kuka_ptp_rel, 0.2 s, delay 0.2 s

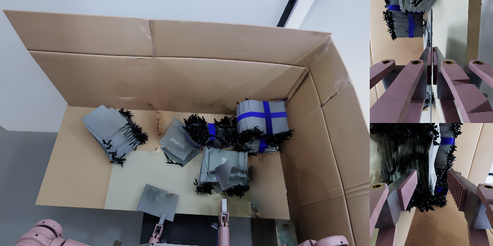R joints -103 108 8 -63 -101 99 19, 222 -171 120, 100 -3 -5, 5 2 100, 41. L joints -43 -112 150 -57 144 77 -36, 147 111 71, 94 -24 -23, -23 5 -97, 2. Camera 73 21 1264, 44 1 -90, 6 -100 1

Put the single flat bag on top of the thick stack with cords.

R: GRIP(42.4)
L: PTP_REL {A1 -0.30, A2 2.35, A3 -0.83, A4 -9.61, A5 -2.14, A6 -2.33, A7 3.19}
L: GRIP(0.0)
